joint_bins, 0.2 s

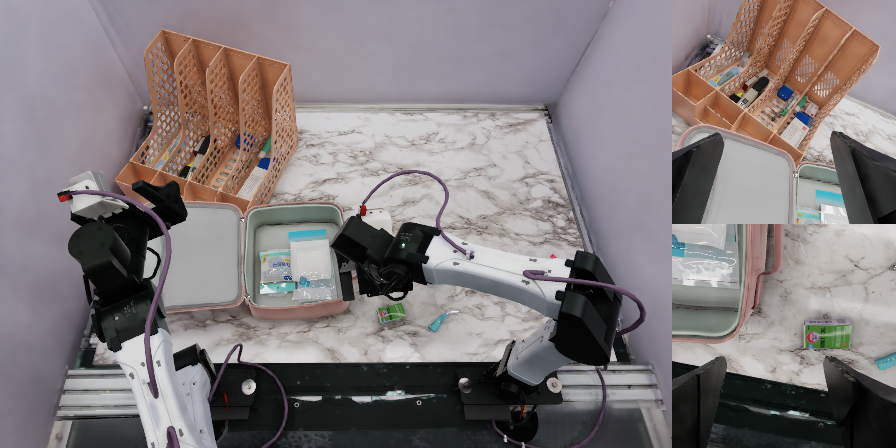R joints 62 90 70 -51 16 48, 172 -22 124, 38 14 -92, 19 -98 -7, 79. L joints 25 34 39 -8 19 -23, 267 361 310, 99 12 -6, 13 -91 40, 89. Camera -172 50 968, 50 -1 -87, -1 -100 1

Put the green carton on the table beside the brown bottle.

126 120 108 135 127 124 224 128 128 128 128 128 128 255
